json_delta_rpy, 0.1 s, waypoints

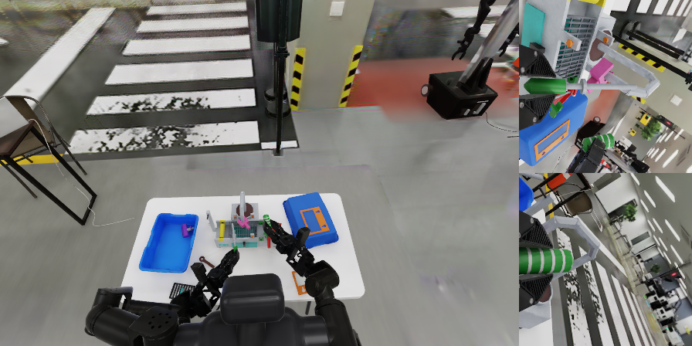R 475 -78 266, 83 53 -14, 43 -78 -45, 28. L 366 78 213, 85 -47 -25, -29 -80 52, 18. Camera -77 -35 1304, 64 -1 -77, -5 -100 -2

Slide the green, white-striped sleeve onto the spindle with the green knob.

{"right": {"position": {"x": 3.9, "y": 20.0, "z": 5.4}, "rotation": {"roll": 2.2, "pitch": -0.4, "yaw": 0.6}, "grip": 0.00}, "left": {"position": {"x": 1.4, "y": 0.9, "z": 0.7}, "rotation": {"roll": 0.1, "pitch": -0.3, "yaw": -0.1}, "grip": 0.00}}
